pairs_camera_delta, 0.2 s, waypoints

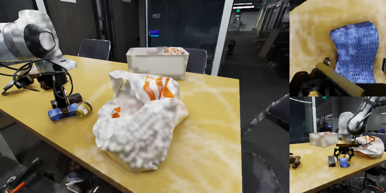R -324 55 586, 3 90 44, -50 -37 78, 83. Camera 333, -1 -89 -46

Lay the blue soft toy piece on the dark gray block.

position x=-4 y=+3 z=-2 rotation rx=+0.5 ry=-0.9 rz=+0.9 grip=+1
